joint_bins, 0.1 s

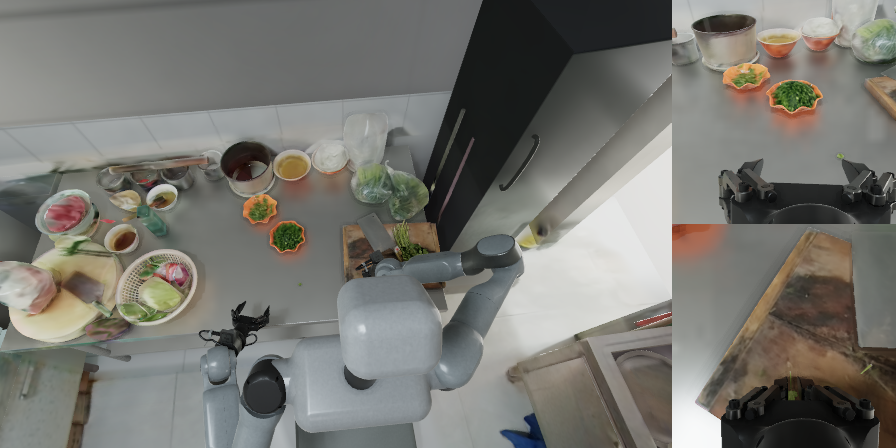R joints 25 46 -96 112 118 -13 42, 444 -99 40, 38 18 -91, 42 -91 0, 13. L joints 117 -69 -71 -137 -25 33 31, 296 321 191, 78 -23 -57, -28 -96 1, 89. Camera -88 39 1430, 48 -2 -87, -9 -100 -2

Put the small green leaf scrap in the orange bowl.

128 128 128 128 128 128 128 40 128 128 128 128 128 128 128 255
